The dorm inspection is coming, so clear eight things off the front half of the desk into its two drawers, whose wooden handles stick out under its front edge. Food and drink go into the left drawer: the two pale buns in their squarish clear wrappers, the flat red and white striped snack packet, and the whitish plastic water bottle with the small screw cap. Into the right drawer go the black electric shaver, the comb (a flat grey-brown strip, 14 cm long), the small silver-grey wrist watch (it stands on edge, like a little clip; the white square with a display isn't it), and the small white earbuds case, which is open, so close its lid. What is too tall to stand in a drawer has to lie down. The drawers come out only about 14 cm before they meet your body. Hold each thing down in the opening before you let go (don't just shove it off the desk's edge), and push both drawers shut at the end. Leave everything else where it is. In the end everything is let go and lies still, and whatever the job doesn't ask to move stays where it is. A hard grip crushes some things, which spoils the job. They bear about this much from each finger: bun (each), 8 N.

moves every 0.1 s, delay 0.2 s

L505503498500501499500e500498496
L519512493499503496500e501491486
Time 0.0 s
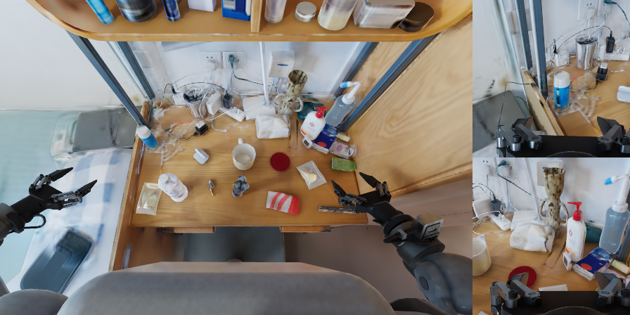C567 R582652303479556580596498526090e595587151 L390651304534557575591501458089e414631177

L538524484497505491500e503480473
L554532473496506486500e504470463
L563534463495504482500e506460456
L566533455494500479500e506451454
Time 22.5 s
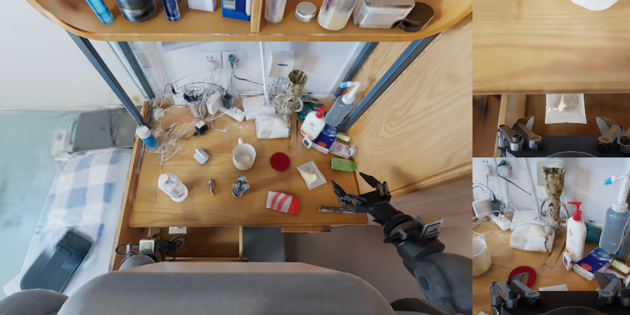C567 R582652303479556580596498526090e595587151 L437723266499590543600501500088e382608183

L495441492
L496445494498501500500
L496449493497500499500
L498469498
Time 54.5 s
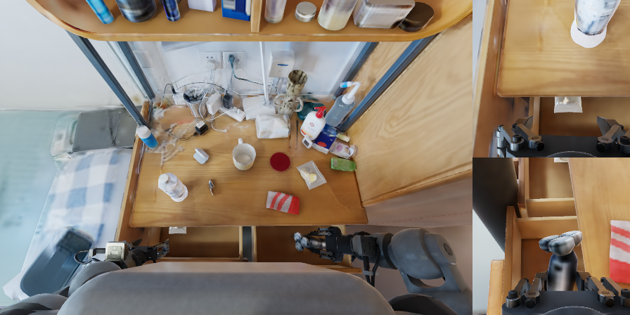C567 R562688257458591506504495600037e601603162 L434691260500593536600500500089e368581187

R506499498
R502500499
R502500500
R502501501
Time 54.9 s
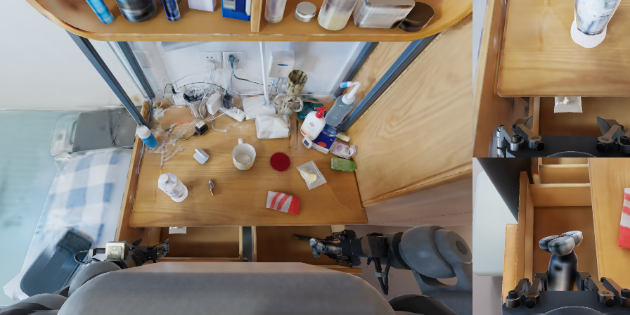C567 R571688254468595501501499600037e604600163 L434691260500593536600500500089e368581187

R502501501
R502501500
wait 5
R502515500500500496490
R503530500499500493490
R497528498499499496490e523489515
R498528499500499496490e527486518
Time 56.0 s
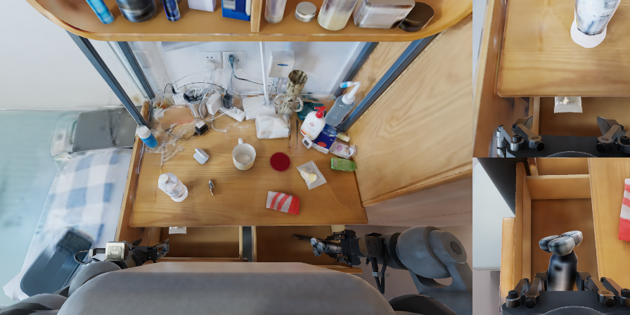C567 R574694254474597502502499600037e606600164 L434691260500593536600500500089e368581187

R502533493498498493490
R501536493498498493490
R499536498499499494490
R500537499499500494490
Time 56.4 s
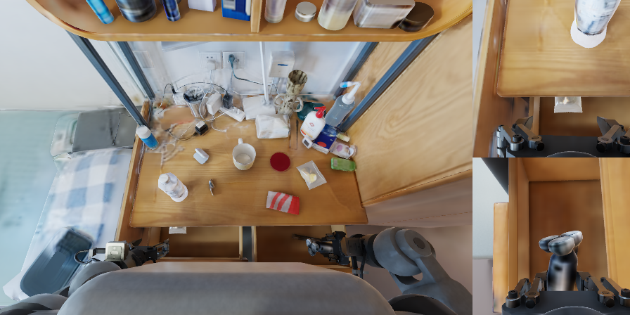C567 R574705254482598502502498600037e611599169 L434691260500593536600500500089e368581187

R499536499499499494490e503517516
R500536499500499492490e499520514
R501536500500499490490
R498536499499500491490
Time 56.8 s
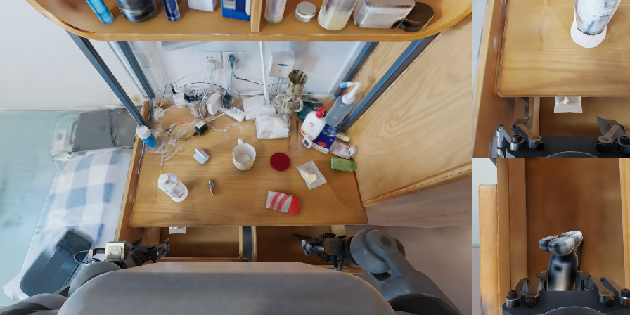C567 R577721254494600501501499600037e611607174 L434691260500593536600500500089e368581187

R497536501500500491490e470535501
R499537501500500490490e461537497
R493529498499501494490
R493518498
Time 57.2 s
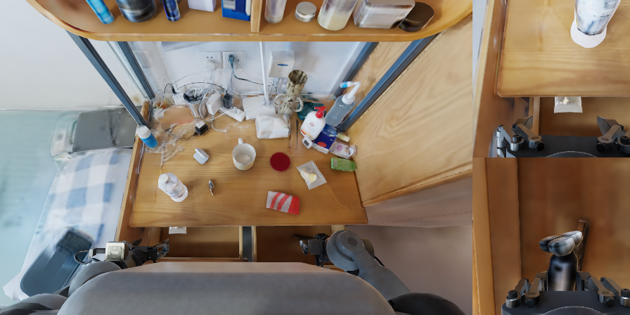C567 R579733254509600502500498600037e606616177 L434691260500593536600500500089e368581187

R497512500500500498490e474514492
R499511500e468515489
R494511498499502500490
R497506499500502500514
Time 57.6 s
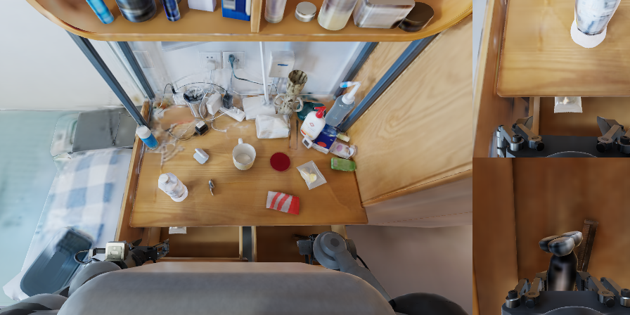C567 R578741254514599502499499600037e596624176 L434691260500593536600500500089e368581187

R499502501500500500514e491504498
R499500500500500500512e493502498
R499500498
R499500498
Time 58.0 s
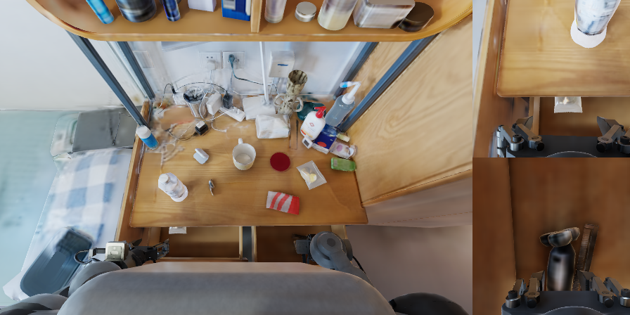C567 R578743254514599502500498600048e590626174 L434691260500593536600500500089e368581187

R500500498
R499500498
R499490499499500502500
R499480499500500505500
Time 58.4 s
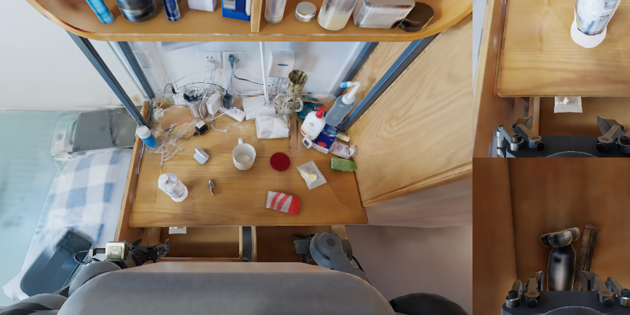C567 R577743254514599501501499600050e590626173 L434691260500593536600500500089e368581187

R501464502501499510500e507482485
R502455501500499514500e512475484
R506449503501503511540
R508449503501504508540
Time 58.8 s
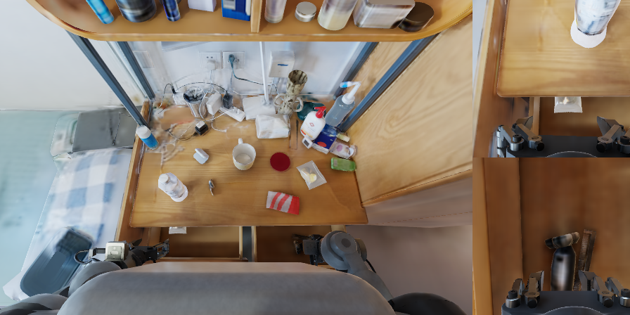C567 R575733253502600500500500600050e592622170 L434691260500593536600500500089e368581187

R503449502501505506529e518473491
R504449503501506503510e521471493
R503448502501505503500
R502449503501506503500
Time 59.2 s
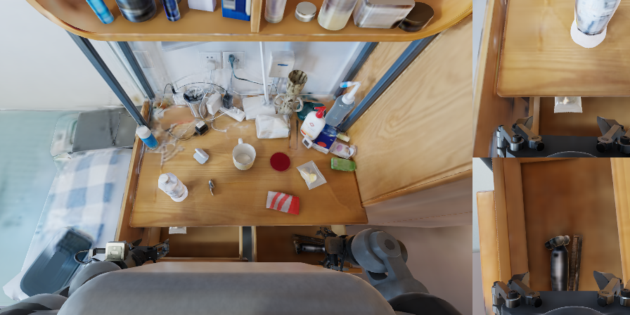C567 R575713254489599501508500600088e597612165 L434691260500593536600500500089e368581187

R503453503501506502500e516472495
R501456503501506503500e520469497
R505474501
R505491501
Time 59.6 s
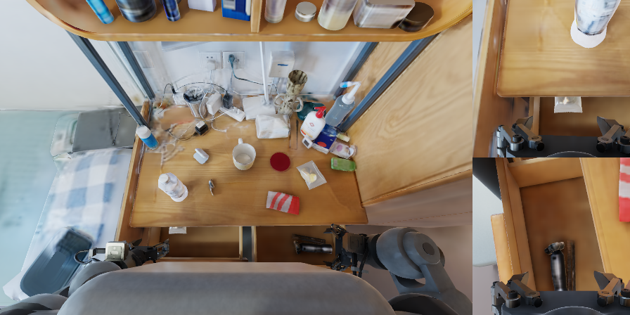C567 R574694254483599503518500598089e602604163 L434691260500593536600500500089e368581187

hold
hold
hold
Re500497499
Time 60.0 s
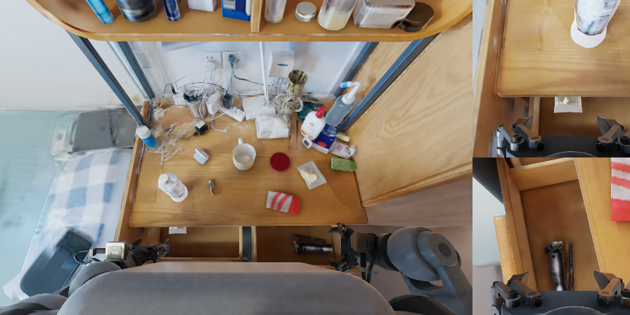C567 R576689255483599503519500598089e605599163 L434691260500593536600500500089e368581187

R503499500501501500500e503493499
R508498501e506486498
R513497501501502499500e511480500
R517496504502503499500e514475501
R520495505502504500500e517469503
R524494507502505500500e520464506
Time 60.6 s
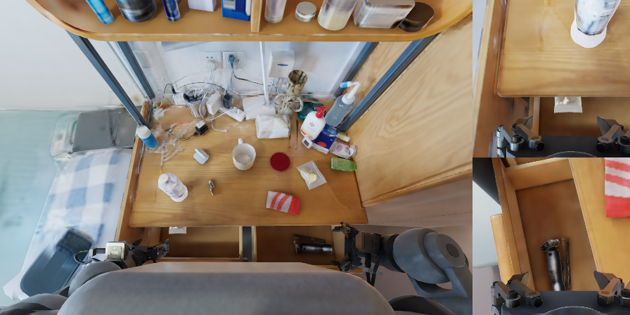C567 R578688256483598506521498598089e608594163 L434691260500593536600500500089e368581187

R526492511503505499500e522460509
R525489515504505499500e523458514
R523488520504505499500e524457519
R522488525504506499500e525458525
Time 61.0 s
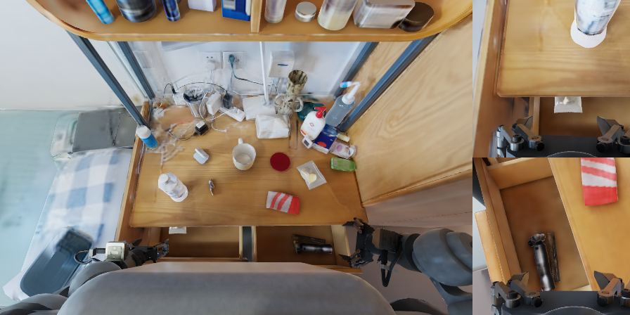C567 R586684261482598513529493596089e615580166 L434691260500593536600500500089e368581187

R519487531505506500500e524459530
R515487535505507501500e523461534
R510489539506507502500e522465539
R504491542506508502500e521470543
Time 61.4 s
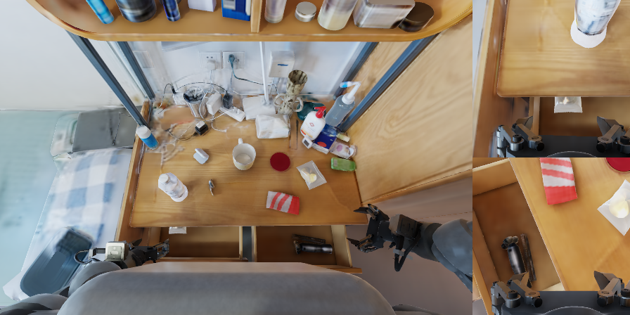C567 R593677275482595524540485590089e625563177 L434691260500593536600500500089e368581187

R499494543505508503500e520477546
R493497543504509504500e518484548
R490501543504510505500e516490548
R486505540503511506500e514497547
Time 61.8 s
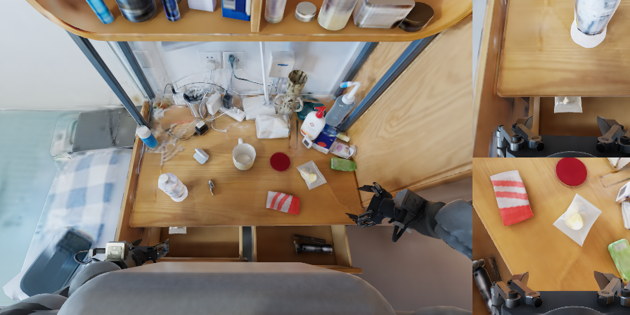C567 R594674291481592534552480583089e632554191 L434691260500593536600500500089e368581187

R485509535501512506500e512503545
R484512530500512506500e510509542
R483515525500513506500e508513538
R484518519498514506500e506517534
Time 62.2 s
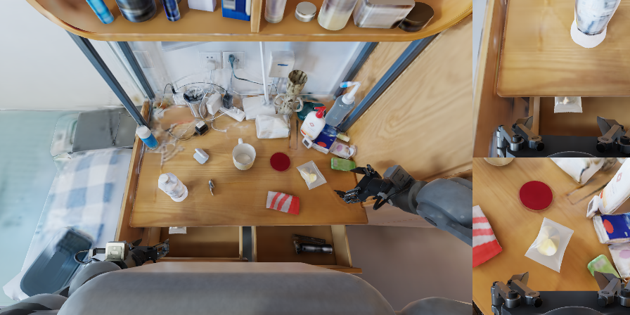C567 R589675307481589541568482571089e637553209 L434691260500593536600500500089e368581187

R484520513496513506500e504520529
R486521510496513505500e503521525
R488521505496512504500e502521520
R489520500496511504500e501519515
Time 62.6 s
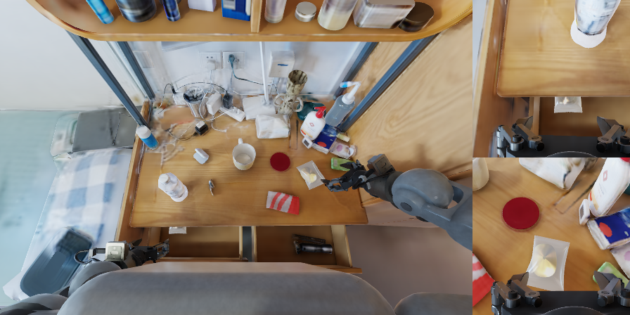C567 R583682315482589543584491554089e639560222 L434691260500593536600500500089e368581187

R492517499496510503500e500517511
R494514499496508502500e500514509
R496510499497505502500e500510506
R498506501499503501500e500505503
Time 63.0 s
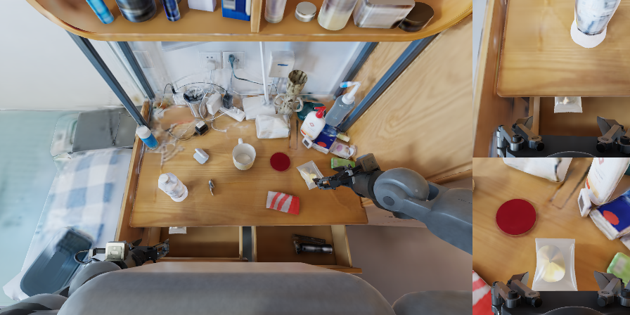C567 R580688315484590540590497543089e640566226 L434691260500593536600500500089e368581187

R501502501e500502501
hold
R501500502
R502500502
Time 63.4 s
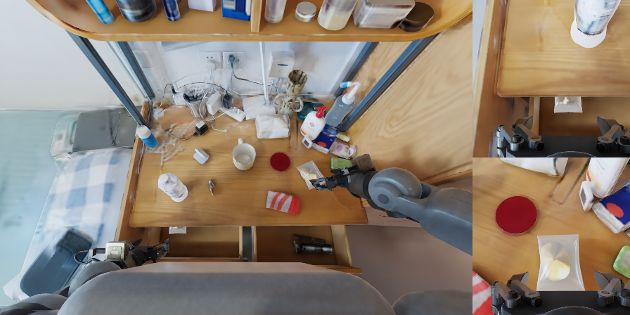C567 R579690314484591539592499540089e640568228 L434691260500593536600500500089e368581187

R502500501
hold
hold
hold
hold
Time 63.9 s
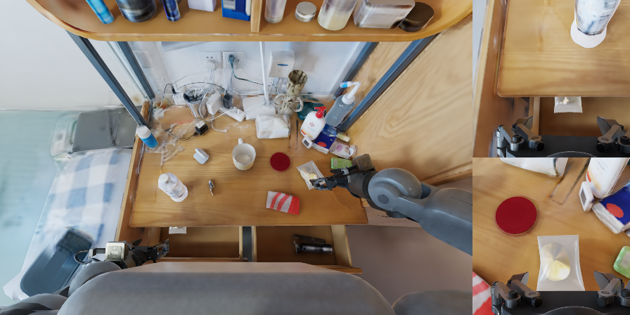C567 R579690314484591539592499539089e640569228 L434691260500593536600500500089e368581187

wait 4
R497512506
R495522511500499500500
R491525510
R492515503
R493513502499499501494
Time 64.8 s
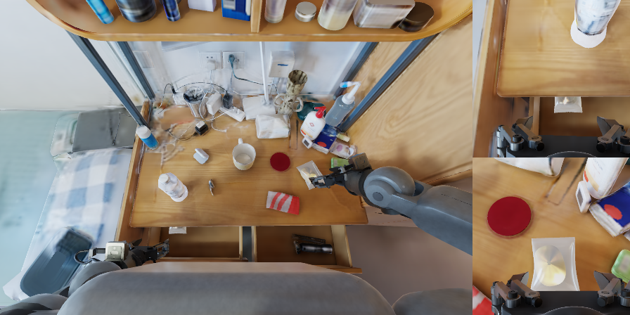C567 R579695318485590540592498540089e639572230 L434691260500593536600500500089e368581187

R495513503500499501494
R494514503
R494512501
R494510501
